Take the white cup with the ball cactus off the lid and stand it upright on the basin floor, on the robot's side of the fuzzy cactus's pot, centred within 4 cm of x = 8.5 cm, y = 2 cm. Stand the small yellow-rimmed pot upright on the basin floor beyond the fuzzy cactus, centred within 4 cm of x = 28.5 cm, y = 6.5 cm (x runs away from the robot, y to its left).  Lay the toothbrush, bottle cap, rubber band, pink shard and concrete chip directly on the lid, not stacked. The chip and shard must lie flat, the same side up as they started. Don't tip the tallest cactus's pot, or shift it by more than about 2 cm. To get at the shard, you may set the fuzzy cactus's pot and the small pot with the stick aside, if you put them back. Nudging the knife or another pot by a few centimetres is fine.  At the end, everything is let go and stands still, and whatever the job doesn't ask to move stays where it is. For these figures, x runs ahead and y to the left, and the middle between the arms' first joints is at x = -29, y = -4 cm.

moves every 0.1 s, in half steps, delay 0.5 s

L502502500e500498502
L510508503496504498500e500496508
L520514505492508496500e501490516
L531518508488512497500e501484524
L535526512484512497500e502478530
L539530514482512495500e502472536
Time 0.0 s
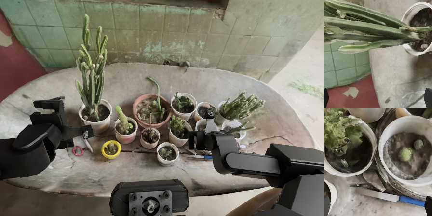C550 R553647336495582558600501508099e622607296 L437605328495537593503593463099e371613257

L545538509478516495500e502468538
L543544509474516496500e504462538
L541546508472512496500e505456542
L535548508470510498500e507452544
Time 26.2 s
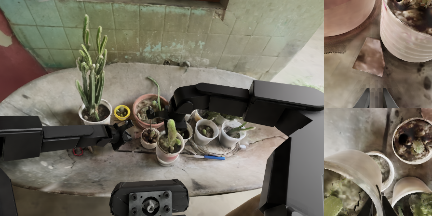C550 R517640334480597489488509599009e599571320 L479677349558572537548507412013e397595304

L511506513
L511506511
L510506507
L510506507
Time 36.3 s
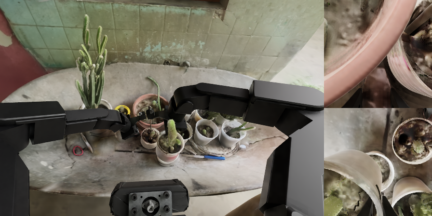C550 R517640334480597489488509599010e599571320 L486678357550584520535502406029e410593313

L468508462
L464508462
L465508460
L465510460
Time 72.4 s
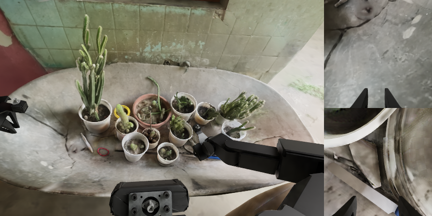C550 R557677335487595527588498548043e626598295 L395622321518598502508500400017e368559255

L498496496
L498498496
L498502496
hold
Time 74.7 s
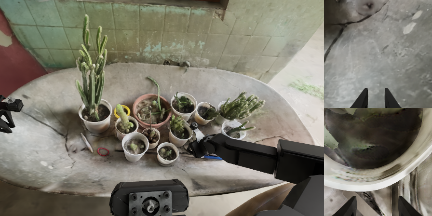C550 R550677340469589534582507557043e626600294 L393621320518598502511500401017e368559254

R500504502
R498510504
R498512506
R494514506
R488516505
R488516505
R490516505
R492516506
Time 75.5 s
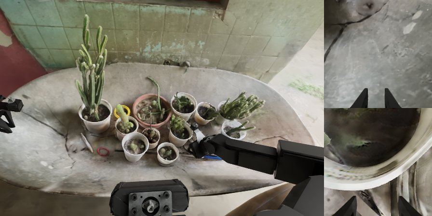C550 R551679340470589534583507556043e626600294 L393621320518598502511500401017e368559254

R492516506
R493516508
R493516508
R493516510
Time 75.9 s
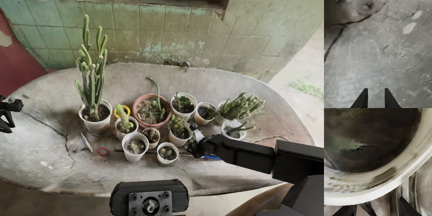C550 R550680341470589534583507556043e625601294 L393621320518598502511500401017e368559254

R500500500
R500500500
hold
hold
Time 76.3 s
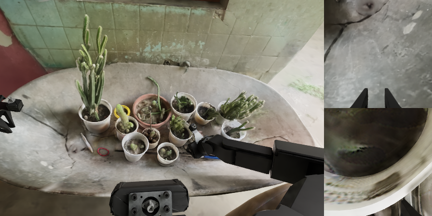C550 R550682341469589533582508556043e625602295 L393621320518598502511500401017e368559254

hold
R498500500
R494500496
R492500496
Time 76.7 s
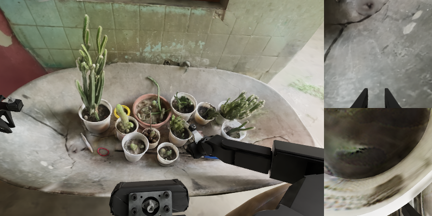C550 R550683341469589533583508556043e624603295 L393621320518598502511500401017e368559254

R488500497
R486504501
R484508505
R486510505
R490510505
R494508502
R496506500
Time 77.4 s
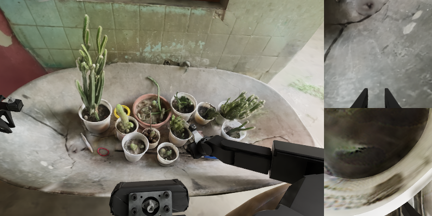C550 R549683341470589534583507555043e624603295 L393621320518598502511500401017e368559254

R496506500
R496506500
R496506500
R498504500
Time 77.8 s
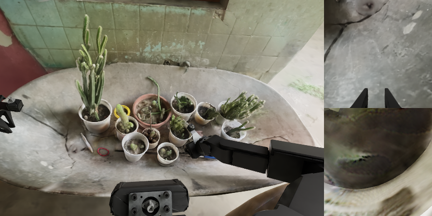C550 R548684342469589534583507555042e623604296 L393621320518598502511500401017e368559254

hold
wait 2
R498500500500500500460
R500500500500500500460
R498500498500498500471
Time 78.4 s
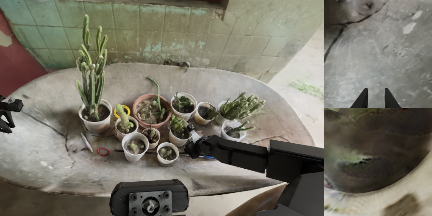C550 R548684342470589534583507556042e623604297 L393621320518598502511500401017e368559254

R498500498500500500471
R498500498500500500471
R496500498
R498500498
hold
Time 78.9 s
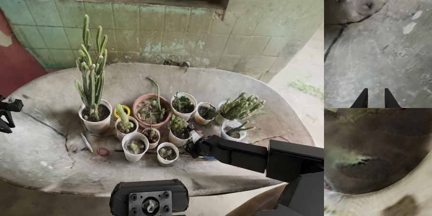C550 R548684342470589534583507556030e623604297 L393621320518598502511500401017e368559254

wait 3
R506488496
R513478491
R515452491
R524430495
R537424516508516496490
R546430527511528489490
R567452542513548479490
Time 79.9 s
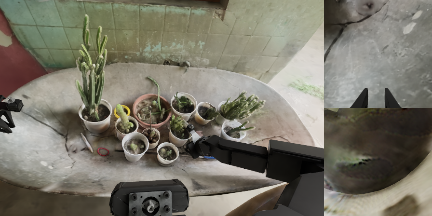C550 R548684342470589534583507556030e623604297 L393621320518598502511500401017e368559254

R586464557516564469490
R584474571516564465490
R563482576510558469490
R547498587507536482490
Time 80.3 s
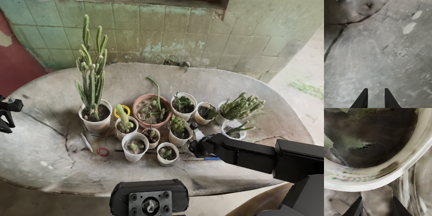C550 R552676340475590535586504551030e625600295 L393621320518598502511500401017e368559254

R532508598507512492490
R528508572506506498490
R519504549504504502490
R510504525
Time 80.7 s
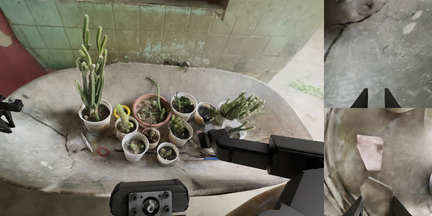C550 R569672349514589543598480509030e622600299 L393621320518598502511500401017e368559254

R509510513
R504508506
R504500504
R502492506
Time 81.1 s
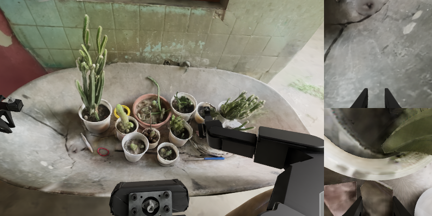C550 R573675362524587544596473500030e615602306 L393621320518598502511500401017e368559254

R502492506
R502492506
R502492506
R504494506
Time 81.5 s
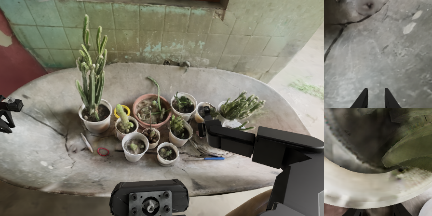C550 R574678364523586545597474501030e615603306 L393621320518598502511500401017e368559254

R504496504
R504496504
R502496502
hold
hold
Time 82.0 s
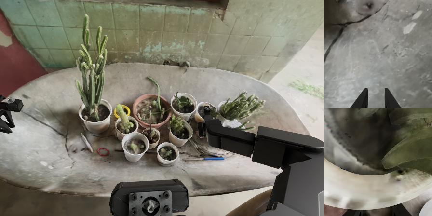C550 R574677364523587545597475500030e615603306 L393621320518598502511500401017e368559254

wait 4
R502498502500500500514
R500498502500500500509
R500498502502500500508
hold
hold
hold
R495480488
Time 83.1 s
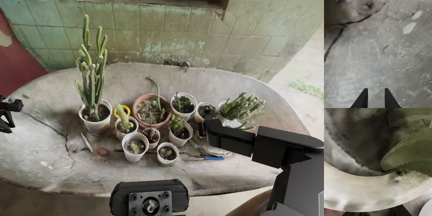C550 R574677365523587545597475500033e615603306 L393621320518598502511500401017e368559254

R491458479
R482430465
R487420453
R462424432500484502500
R437428422498470506500
